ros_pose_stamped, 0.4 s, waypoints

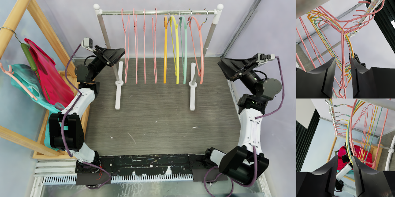R 336 -291 437, 79 57 22, 31 -7 -95, 31. L 436 124 406, 59 -70 41, -54 3 84, 31. Camera -86 28 947, 46 -2 -89, -3 -100 1
right_pose: {position: {x: 0.3357, y: -0.2913, z: 0.4367}, orientation: {x: -0.586, y: 0.219, z: -0.436, w: 0.647}}
right_gripper: {position: 0.0313}
left_pose: {position: {x: 0.4359, y: 0.1244, z: 0.4055}, orientation: {x: 0.539, y: 0.079, z: 0.440, w: 0.714}}
left_gripper: {position: 0.0307}

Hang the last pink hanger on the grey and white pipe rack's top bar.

right_pose: {position: {x: 0.3356, y: -0.2912, z: 0.4367}, orientation: {x: -0.586, y: 0.219, z: -0.436, w: 0.647}}
right_gripper: {position: 0.0315}
left_pose: {position: {x: 0.4009, y: 0.1617, z: 0.3929}, orientation: {x: 0.541, y: 0.080, z: 0.434, w: 0.716}}
left_gripper: {position: 0.0317}
